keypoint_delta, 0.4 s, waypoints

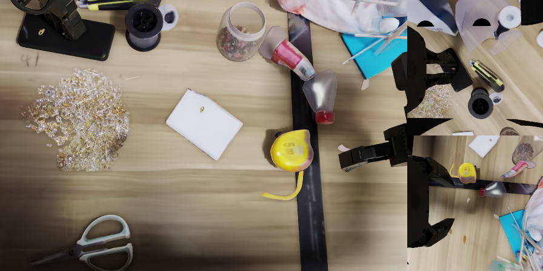R 410 791 151, 0 100 -2, 99 1 13, 100. L -130 829 391, 0 100 1, 77 0 -63, 21. Camera 861, 14 96 23, 99 -14 0

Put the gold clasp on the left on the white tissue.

R500500500505500500496500499 L499506500497501501504501495
